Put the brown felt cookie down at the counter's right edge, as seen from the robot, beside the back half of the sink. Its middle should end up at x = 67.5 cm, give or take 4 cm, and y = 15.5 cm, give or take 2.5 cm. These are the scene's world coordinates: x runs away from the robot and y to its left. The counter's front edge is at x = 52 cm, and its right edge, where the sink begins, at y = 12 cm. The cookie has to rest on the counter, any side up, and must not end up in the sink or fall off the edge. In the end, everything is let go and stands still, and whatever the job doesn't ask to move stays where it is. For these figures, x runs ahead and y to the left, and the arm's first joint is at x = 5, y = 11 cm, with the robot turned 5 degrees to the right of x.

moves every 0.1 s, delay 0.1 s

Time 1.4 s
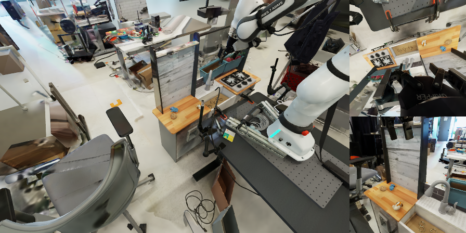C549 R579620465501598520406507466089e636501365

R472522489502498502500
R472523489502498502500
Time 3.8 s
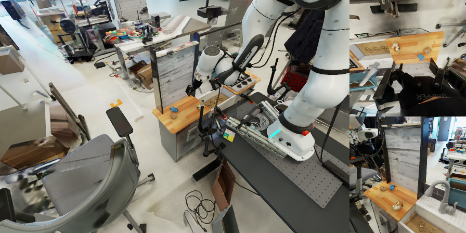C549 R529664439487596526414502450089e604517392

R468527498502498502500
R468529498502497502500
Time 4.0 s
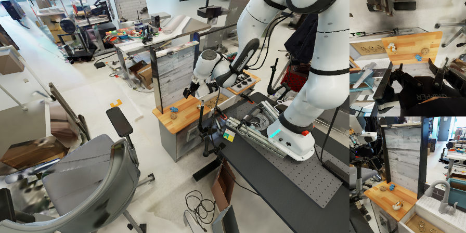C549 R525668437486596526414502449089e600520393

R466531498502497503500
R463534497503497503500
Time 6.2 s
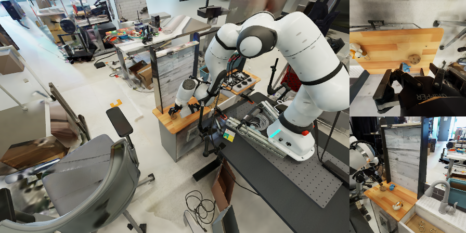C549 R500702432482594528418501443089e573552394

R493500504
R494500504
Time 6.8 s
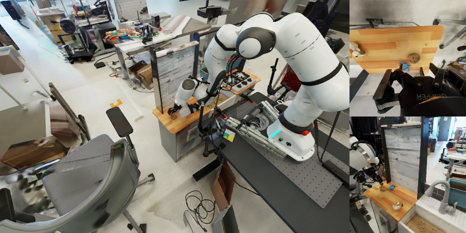C549 R499702433481594528417500444089e572553394

hold
hold
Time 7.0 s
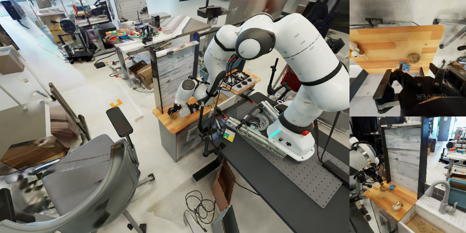C549 R499703433481594528417500444089e572554394

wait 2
R499506504497503501500
R497512508495505502500
R494524511492509503500
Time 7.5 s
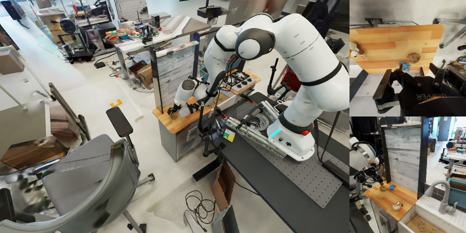C549 R499703433481594528417500445089e572554395

R492533512489511504500
R491536511491507503500
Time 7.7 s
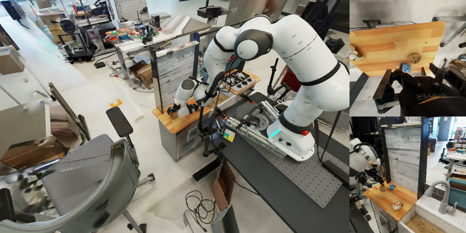C549 R498705435481595526414497449089e573557397

R491535509494504501500
R491527506496501501500
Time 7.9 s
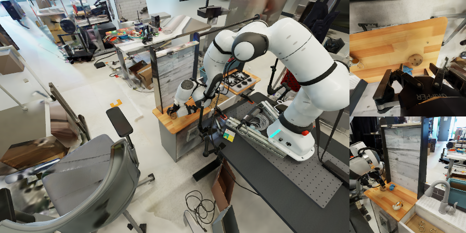C549 R498711437481595523412493454089e573562401

R490520503
R491513501
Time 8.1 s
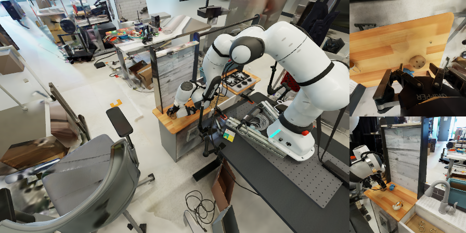C549 R497715438480596522411492455089e573566403

R493509501
R495505501499499499460
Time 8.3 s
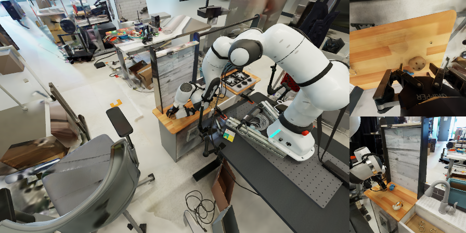C549 R496717438480596522411492455089e573568403

R497502501499499499460
R498501501499499499460
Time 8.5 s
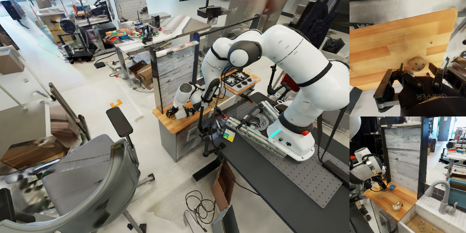C549 R495718438480596522411491455081e573569403

R500500501499499499460
R500500500499499499460
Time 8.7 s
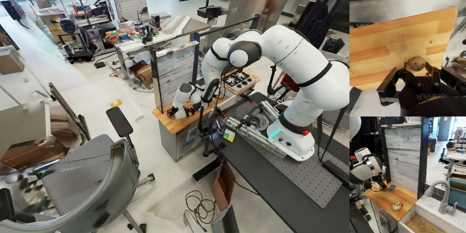C549 R495718438479595521411491455061e573570404

R501500500499499499460
R502501500500500499460
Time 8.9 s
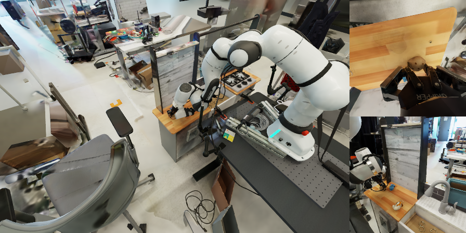C549 R495718438479596521412491454046e573570404

R502501500500500499460
R501501500500500499460
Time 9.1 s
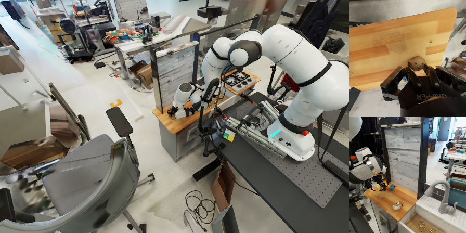C549 R495718438479596520412491454046e573570404

R501500500500500499460
hold
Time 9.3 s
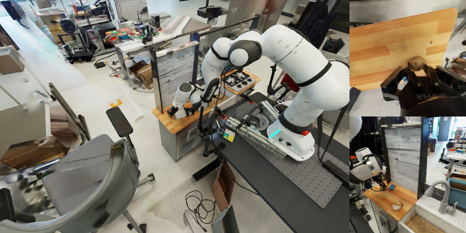C549 R495718438480596520412491454046e573570405

hold
hold
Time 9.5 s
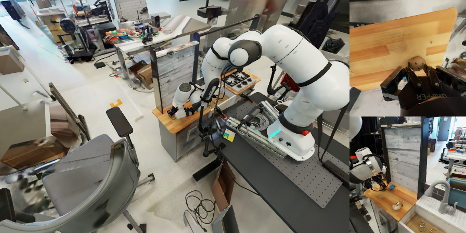C549 R495718438480596520412492454046e573570405

hold
R500491500
R500483500
R501468501
R504455502
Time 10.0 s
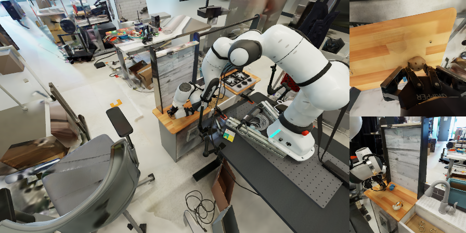C549 R494717438480596520412491454046e574569405

R509445503
R516441502
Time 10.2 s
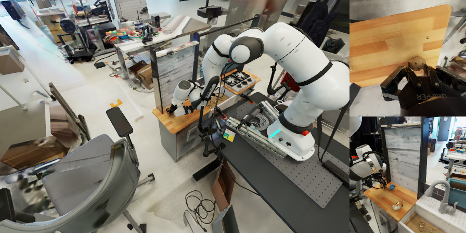C549 R493712440479595521412490454046e575566405

R520448500
R522457498
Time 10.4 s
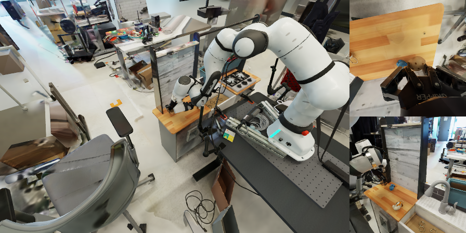C549 R493705441478595521412490454046e577560406

R520471495
R517483492
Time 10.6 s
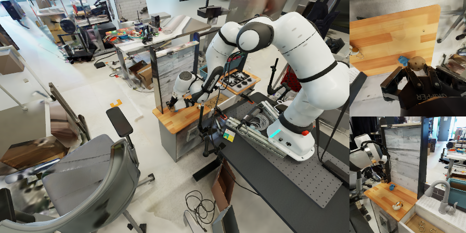C549 R494699443479595521412491454046e579556406

R514490491
R512493492
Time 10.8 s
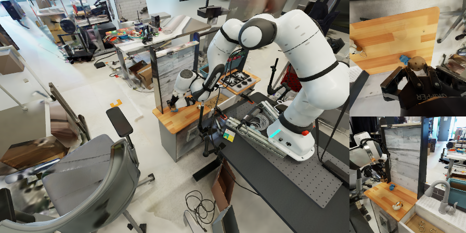C549 R495697442479595521412491454046e580554406

R510494493
R509493495
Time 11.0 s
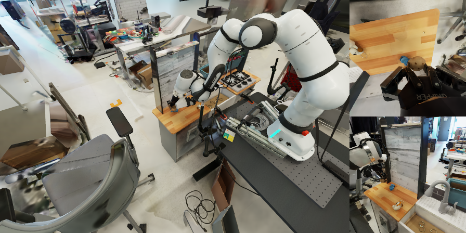C549 R496698442479596521412491454046e580553406

R507492496
R505493497
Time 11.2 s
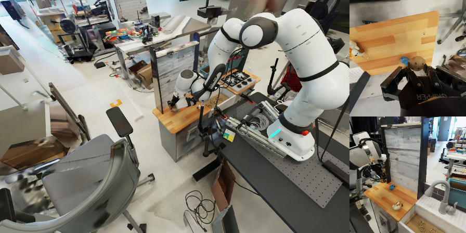C549 R497697441480596520412491454046e580552406

R503495499
R502498500
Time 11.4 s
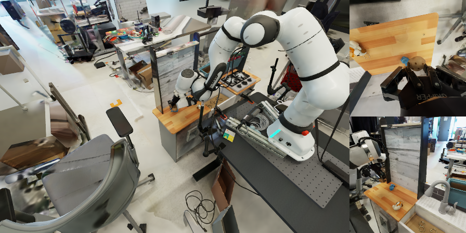C549 R497696440480596520412491454046e581551406

hold
R499502501
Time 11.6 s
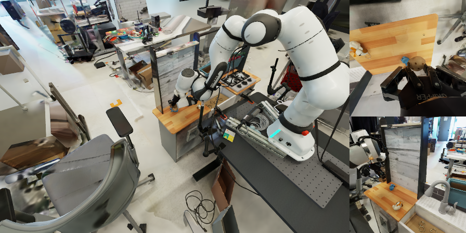C549 R498695440480596520412492454046e581550405

R499503501
R498502501
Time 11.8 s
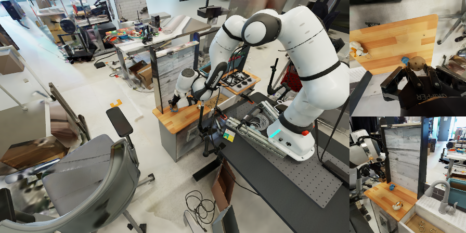C549 R498695440481596520412492454046e581550405

R498502501
R498502501
R498502501
R498502501
R498502501
R505501508
R512500514
R523498524500501500490
R531496530500502501490
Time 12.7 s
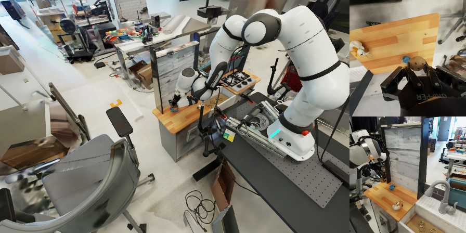C549 R500695442481596521411492454046e582550406

R533494529
R535492528499502502490
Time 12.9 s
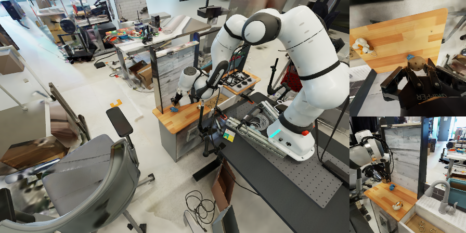C549 R504696448482596522411493456046e583550408

R535490527
R536489527499501502490
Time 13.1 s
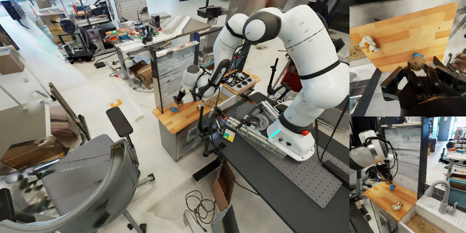C549 R509696453483596522410494457046e586549411

R526489517
R526490517500501502490
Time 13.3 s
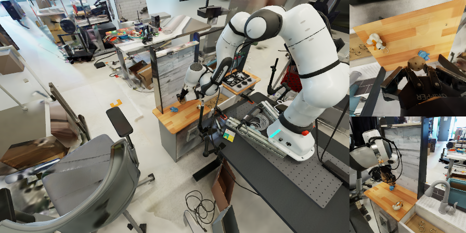C549 R514696458483596522410494458046e589548413

R527492518
R531492522500501502490
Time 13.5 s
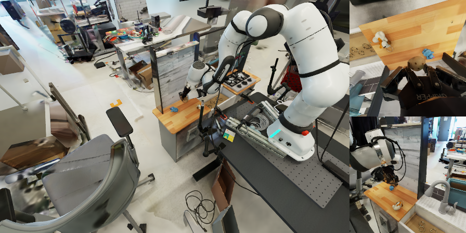C549 R518695461484596522409494459046e591548415

R525493516
R527495519499501503490
